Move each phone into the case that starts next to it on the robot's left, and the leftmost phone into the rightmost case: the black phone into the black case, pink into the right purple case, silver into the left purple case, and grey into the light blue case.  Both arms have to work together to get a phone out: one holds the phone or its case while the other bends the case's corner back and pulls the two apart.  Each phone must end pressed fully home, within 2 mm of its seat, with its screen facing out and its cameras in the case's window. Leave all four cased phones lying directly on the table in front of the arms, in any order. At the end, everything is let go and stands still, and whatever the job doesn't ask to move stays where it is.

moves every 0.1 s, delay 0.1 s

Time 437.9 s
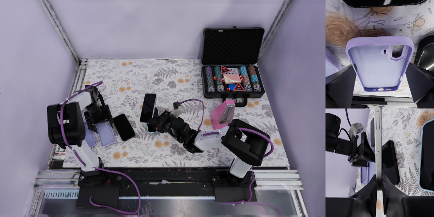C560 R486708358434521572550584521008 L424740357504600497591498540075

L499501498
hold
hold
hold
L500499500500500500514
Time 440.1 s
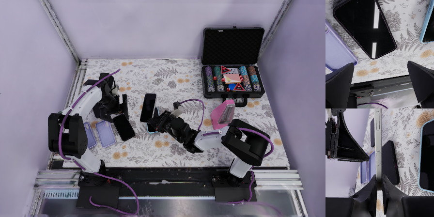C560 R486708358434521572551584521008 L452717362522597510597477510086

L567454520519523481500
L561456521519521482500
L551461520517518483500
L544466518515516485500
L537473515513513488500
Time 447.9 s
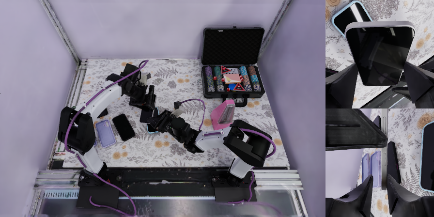C560 R488706358435520573550584521022 L486708373550585519585457469072

R517503479 L491499507500499500490
R512506482 L481502513500498501490
R509512489497500498500 L457509505496492504490
R508518493496501496500 L436515495492486508490
R507520494496501496500 L419522479487480511490
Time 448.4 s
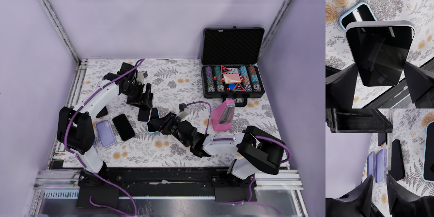C560 R491701353434517573548585524022 L480708375549585522586457473072

R506519494496501496500 L409527464484478514490
R506519494496500496500 L405530459482477516490
R506519494496500496500 L404531458481476517490
R505516495497500497500 L404533457480476517490
R503511497 L405534454478477516490
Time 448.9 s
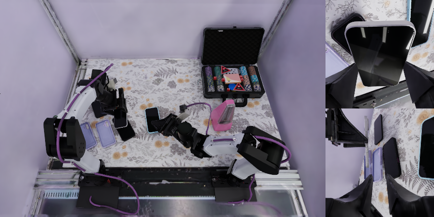C560 R493705352435520573550584522022 L443715368528593522594469512072

R501505499 L408532453478478515490
R500502500 L412531453478479515490
L423530454479482513490
L433532455478485511490
L452537460479489507490
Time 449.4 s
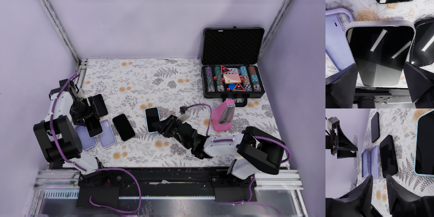C560 R493705352435521573550584521022 L411721359508598517589485542072

L467540465481493505490
L483538473485497502490
L493534479488500501490
L497525482490501500490
L499519483491501500490
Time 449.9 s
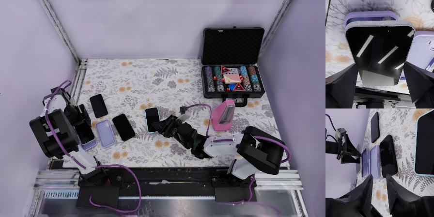C560 R493706352435521573551584521022 L400731354502600508586494551072

L500515482491500500490
L501514481490500499490
L501514480490500499490
L501513480490500499490
L502512482490500499490
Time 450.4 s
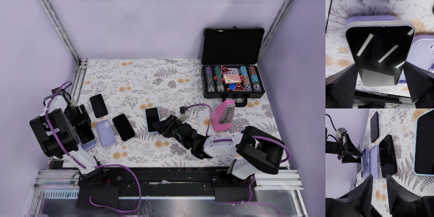C560 R493706352435521573551584521022 L400732353501600507586495551072

L501508486492500499490
L501503491495500499490
L501499495
L501498496
L502499498
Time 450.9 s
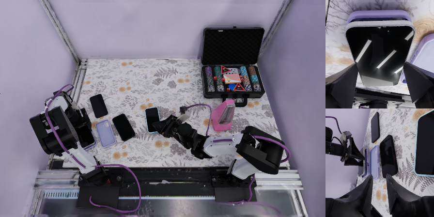C560 R493706352435521573550584521022 L400735350502600500586499551072

hold
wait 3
L500502502
L500505501502500501490
L500508501
L499511501
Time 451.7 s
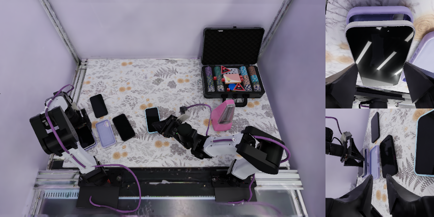C560 R493706352435521573550584521022 L401735348502600499586499551072

L498507504503501502490
L497505506503501502490
L497503506503501502490
L497503505
L498503504
